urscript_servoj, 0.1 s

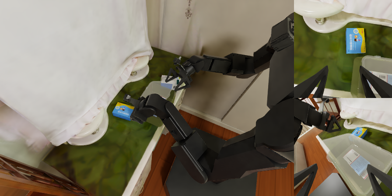R joints -6 30 23 -110 -55 14 48, 366 -76 191, 42 78 -46, 73 -59 -34, 100. L joints 16 -3 -22 99 -2 30 -81, 465 143 145, 56 5 -83, 15 -99 4, 65. Camera 228 458 809, 28 -52 -81, -88 -47 0
servoj([-0.1063, 0.5149, 0.3980, -1.9260, -0.9621, 0.2448, 0.8387]) # right
rq_move(0) # right
servoj([0.2812, -0.0529, -0.3761, 1.7338, -0.0283, 0.5206, -1.4125]) # left
rq_move(89) # left

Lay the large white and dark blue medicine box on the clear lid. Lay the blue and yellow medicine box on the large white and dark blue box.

servoj([-0.0120, 0.5024, 0.4298, -1.9233, -0.8734, 0.2302, 0.7940]) # right
servoj([0.4287, 0.0382, -0.3548, 1.4175, -0.0121, 0.5425, -1.2811]) # left
rq_move(0) # left
